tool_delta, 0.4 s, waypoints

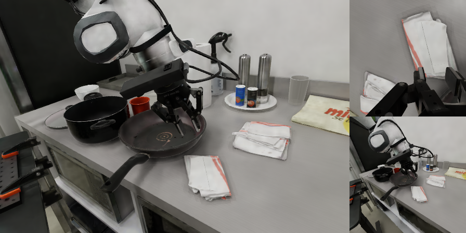R 14 256 449, 33 94 -7, -90 33 27, 35. Camera 408, -4 44 90, 100 9 0

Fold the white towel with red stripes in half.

done
